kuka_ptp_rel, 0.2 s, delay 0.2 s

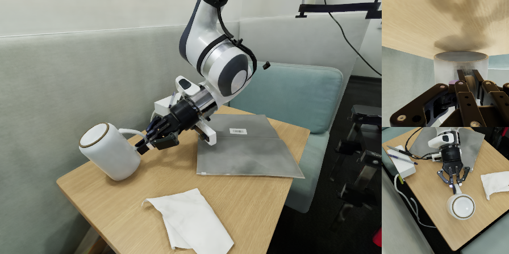R joints 27 55 -21 -104 126 118 -152, 654 231 60, 47 76 -46, -85 53 2, 15. Camera 350 491 353, 44 -73 -52, -86 -51 0

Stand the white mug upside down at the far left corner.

PTP_REL {A1 0.07, A2 0.05, A3 -0.12, A4 0.02, A5 -0.04, A6 -0.14, A7 0.02}
GRIP(0.0)
